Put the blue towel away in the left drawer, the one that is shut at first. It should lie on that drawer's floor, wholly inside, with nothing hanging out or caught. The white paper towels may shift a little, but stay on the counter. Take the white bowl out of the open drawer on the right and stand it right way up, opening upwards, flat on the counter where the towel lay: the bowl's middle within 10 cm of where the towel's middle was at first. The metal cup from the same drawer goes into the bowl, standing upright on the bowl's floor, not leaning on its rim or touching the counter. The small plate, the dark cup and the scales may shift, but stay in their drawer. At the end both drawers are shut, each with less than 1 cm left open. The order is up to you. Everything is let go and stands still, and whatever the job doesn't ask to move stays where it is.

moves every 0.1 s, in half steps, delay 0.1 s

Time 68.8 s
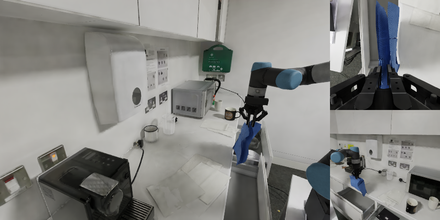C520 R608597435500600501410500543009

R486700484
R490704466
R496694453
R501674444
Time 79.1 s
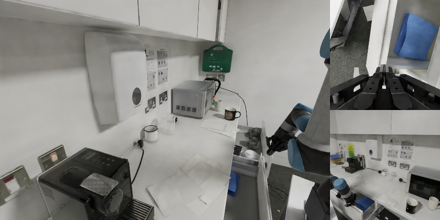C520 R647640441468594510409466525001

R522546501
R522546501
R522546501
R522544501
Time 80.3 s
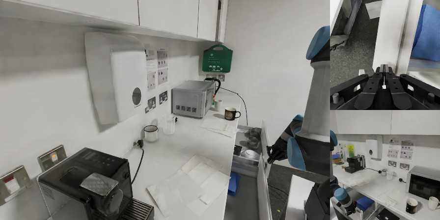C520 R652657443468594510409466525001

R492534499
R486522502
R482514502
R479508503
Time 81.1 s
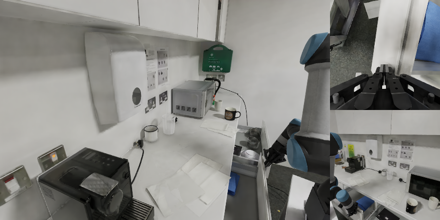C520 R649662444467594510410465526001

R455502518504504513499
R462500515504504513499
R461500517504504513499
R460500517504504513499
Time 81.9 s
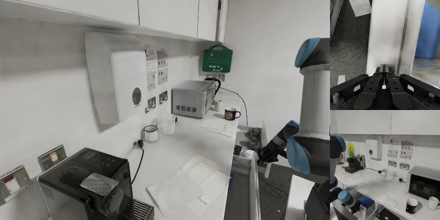C520 R639662449458589515415455528001

R457500519506504515499
R464500516504504513499
R461500517504504513499
R460500517504504513499
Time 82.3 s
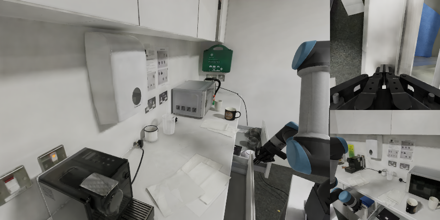C520 R635662451454587517418451528001

R457500519506506515499
R464500516504504513499
R461500517504504513499
R461500517504504513499
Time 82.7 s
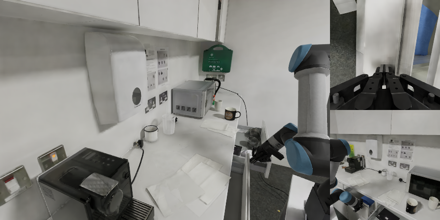C520 R630662453449584520422445529001

R457500519506504515499
R464500516504504513499
R461500517504504513499
R461500517504504513499
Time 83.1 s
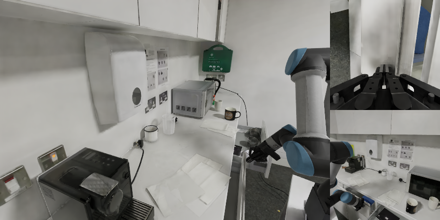C520 R626662455446581522425441529001

R457500519506506515499
R464500516504504513499
R461500517506504513499
R461498517504504513499
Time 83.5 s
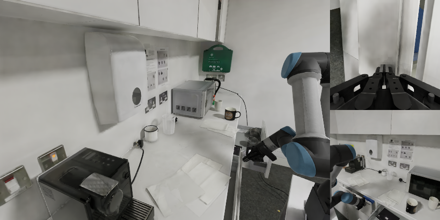C520 R621662457442577525429436530001

R457498519506504513499
R464498516504504513499
R461500517504504513499
R461500517504504513499
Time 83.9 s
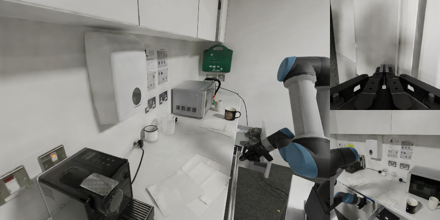C520 R617662459438573528433432530001

R457500519506506515499
R464500516504504513499
R468500514503504508499
R472500511503502506499
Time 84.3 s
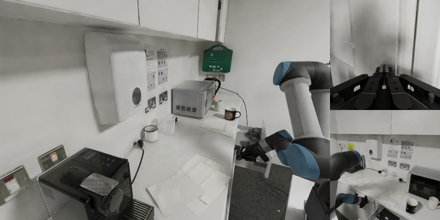C520 R612662462435569531437428530001

R477500509
R479500509
R483498506
R488498502
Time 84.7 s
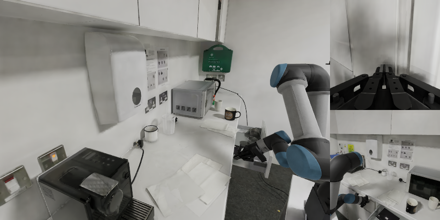C520 R610662463434568532438427530001

R494498501
R496500499
R530472490
R561442480
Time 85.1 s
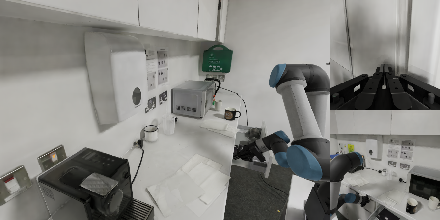C520 R609662463434568532439427530001

R584420487494500487540
R599404499487500474540
R597404512481500461540
R594406524478500453540
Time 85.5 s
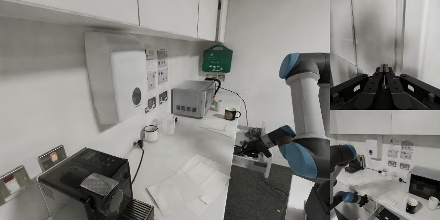C520 R619653463438573530434432532016

R591408530474500448540
R588410536475500446540
R567428529479500457533
R546448518486500470532
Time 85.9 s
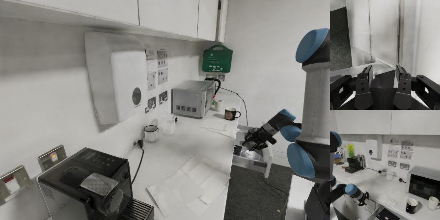C520 R630643467455587521422450538055

R525468509492500483519
R514482504497500492505
R506490503
R504494501
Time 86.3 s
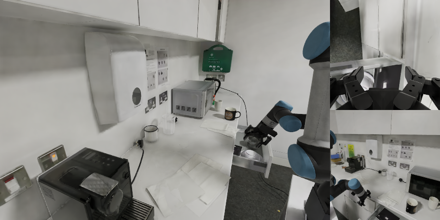C520 R633640468461590518419457540074

R502496500
hold
hold
hold
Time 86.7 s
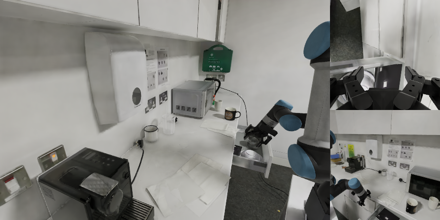C520 R633639468462591518418458540074

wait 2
R507508509498500498500
R526530536493500489500
R555562574487500478500
R582600611480500465500
R607636643476500455500
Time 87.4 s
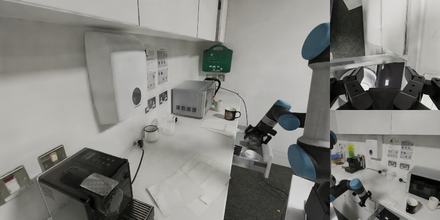C520 R637643474467593516416463540074

R617662656473500446500
R593634623477500457500
R588638614479500457500
R576630597481500461500
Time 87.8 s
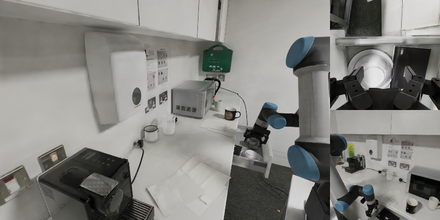C520 R650659491486599507411485543074

R562610579484500468500
R543582554489500476500
R526554532492500485500
R512532516495500493500
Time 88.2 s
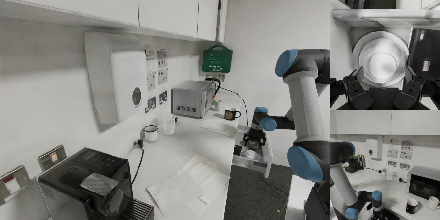C520 R657670499498600501410497543074

R505518505
R502512500
R500508498
R500506498
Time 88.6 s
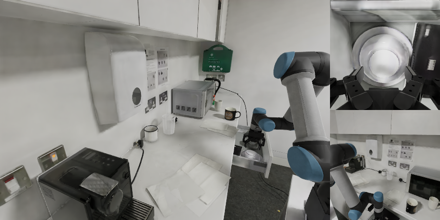C520 R658673501500600500410500543074

R500504498
hold
hold
hold
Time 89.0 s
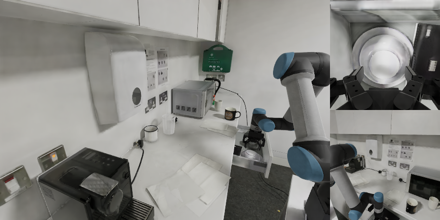C520 R658674500500600499410500543074

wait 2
R500508500
R498518500
R498530498
R498538498
R500538498
R500534500
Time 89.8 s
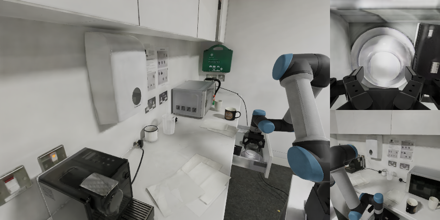C520 R658677500500600499410500544074

R500528500
R500520500
R500514502
R500510502
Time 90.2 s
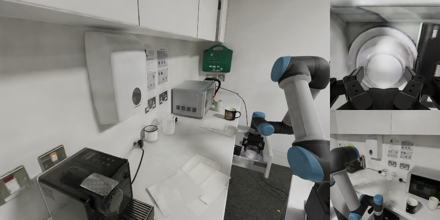C520 R658680500500600499410500544074

R500508502
R500508502
R500504502502500500494
R500502502502500500494
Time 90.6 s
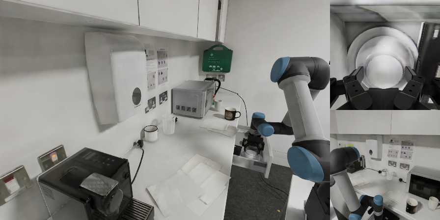C520 R658681500500600499410500544074

R500500502502500500488
R500498500500500500488
R500500498500500500482
R500500498500500500482
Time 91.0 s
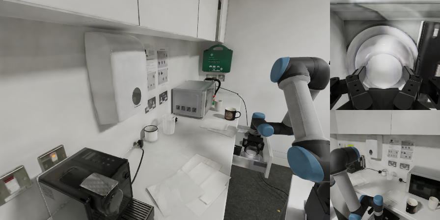C520 R658681500500600500410500544066

R499492496500500500466
R499488494500500500466
R499488496500500500467
R501488496
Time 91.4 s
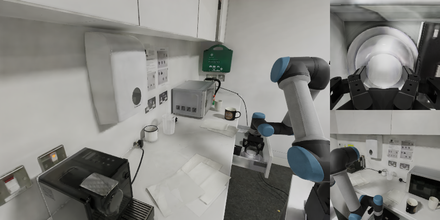C520 R658681500500600500410500544063

R500490498
R500490500
R500492502
R500492502
R500492502
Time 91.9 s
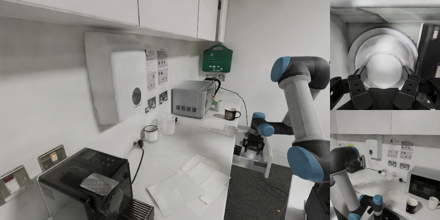C520 R657680499500600500410500544063

R500504502
R500508500
R500500500
R500490500
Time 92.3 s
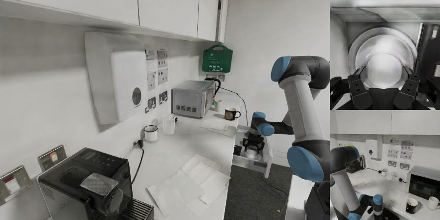C520 R658680500500600500410500544063

R495448495
R491406493
R480370481
R471348472
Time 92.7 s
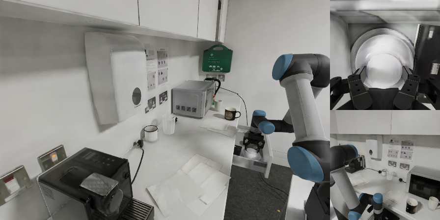C520 R657674499500600500410500544063

R456346452
R442350434
R432356419
R425360408
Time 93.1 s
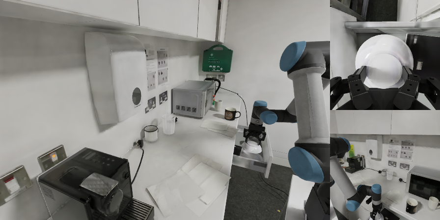C520 R652654493500600500410500544063

R441398426
R439398424
R436398421
R430386414
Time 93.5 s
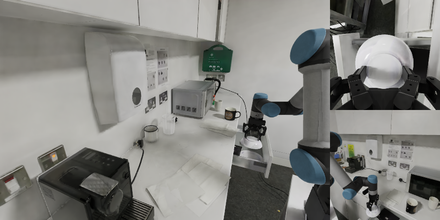C520 R644640484500600500410500544063

R423376407
R441404428
R458436448
R476468471
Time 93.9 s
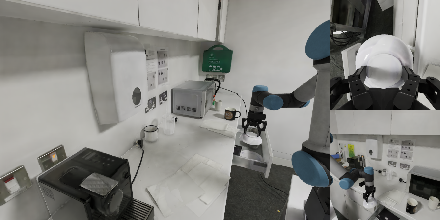C520 R636626474500600500410500544063

R488488484
R500500500
R500500500
hold
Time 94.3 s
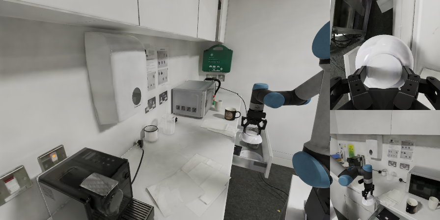C520 R634625473500600500410500544063

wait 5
R480504499
R427514487
R359526468
R300536442
R276540425
R300538424
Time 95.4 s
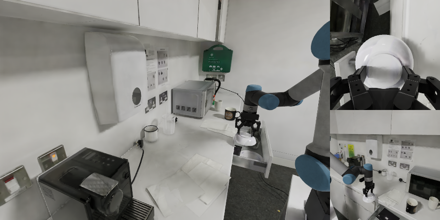C520 R617627468500600500410500544063

R356528441
R410518460
R452510478
R477506489
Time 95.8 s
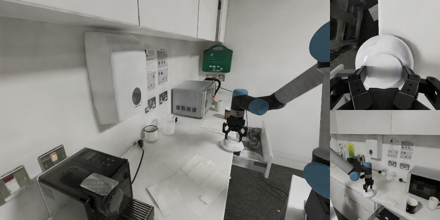C520 R602630462500600500410500544063

R490504497
hold
R506500503
R507500505
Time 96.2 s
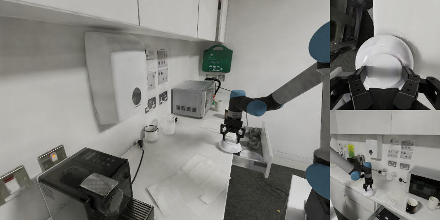C520 R598631460500600500410500544063

R509498505
R508498503
R506498503
R504498501
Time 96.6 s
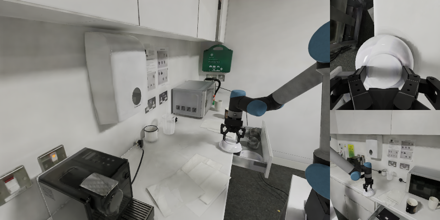C520 R599631461500600500410500543063

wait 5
R498504498
R498510498
R498512498
R498516498
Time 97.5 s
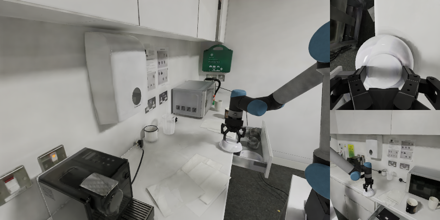C520 R600631461500600500410500544063

R498514498
R498512498
R498510498498500500515
R498508498498500500515
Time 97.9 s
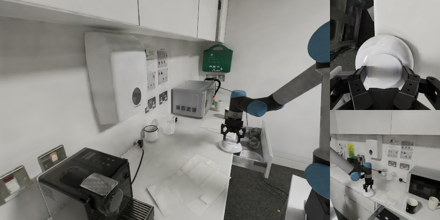C520 R600632461500600501410499544063

R498508498498500500515
R500508498498498500515
R500506498498498500510
hold
